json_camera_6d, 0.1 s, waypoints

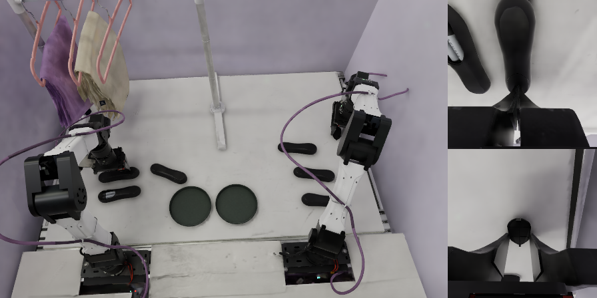R 436 -66 1134, 4 37 93, 98 19 -12, 32. L -346 73 1038, -4 50 86, -17 -86 49, 0. Camera 967, -1 -50 -86
{"right": {"position": [0.436, -0.066, 1.134], "rotation": [0.216, -0.909, 0.356, 0.976, 0.186, -0.115], "gripper": 0.032}, "left": {"position": [-0.346, 0.073, 1.038], "rotation": [-0.985, 0.127, -0.118, -0.169, -0.856, 0.488], "gripper": 0.000}}

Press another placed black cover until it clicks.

{"right": {"position": [0.436, -0.069, 1.127], "rotation": [0.213, -0.912, 0.350, 0.976, 0.184, -0.115], "gripper": 0.023}, "left": {"position": [-0.347, 0.071, 1.033], "rotation": [-0.984, 0.126, -0.127, -0.173, -0.851, 0.496], "gripper": 0.040}}
